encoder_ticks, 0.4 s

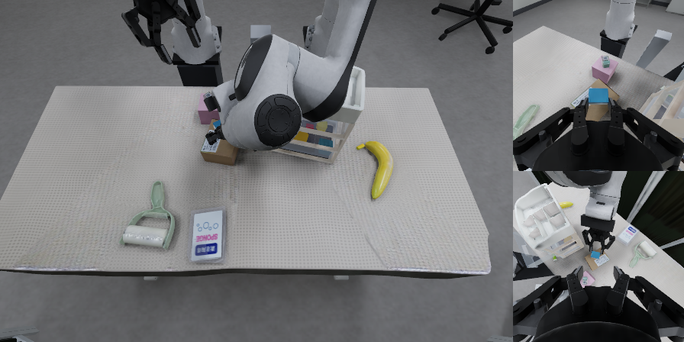R joints 32 -46 -28 -160 -9 137 -76, 388 -178 315, 29 29 -91, 70 -71 0, 62. L joints -16 31 -12 -103 -28 110 92, 449 -104 127, -53 -33 -78, -52 85 0, 39. Camera 841 -27 659, -45 0 -89, 0 100 0
2413,1522,1730,227,1951,3610,1181,62,1867,2403,1913,875,1731,3294,3093,39

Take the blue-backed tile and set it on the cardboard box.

2413,1521,1730,227,1951,3609,1181,62,1863,2411,1913,894,1747,3284,3089,0
